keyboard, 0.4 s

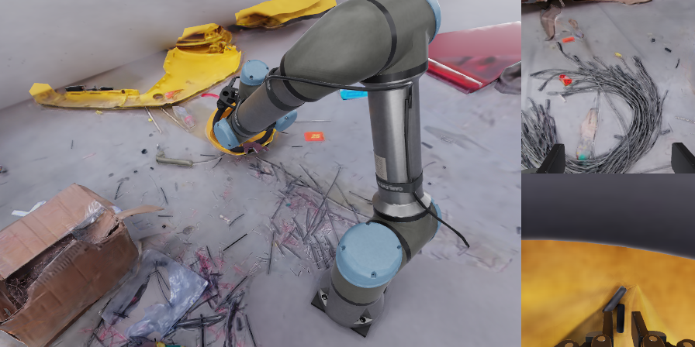R -72 748 894, -18 92 34, 35 -26 90, 19. L -565 360 -133, -43 86 28, 57 2 82, 87. Camera 795, -1 73 68, 100 1 0

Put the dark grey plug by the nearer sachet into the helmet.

R> d3 r17 s6
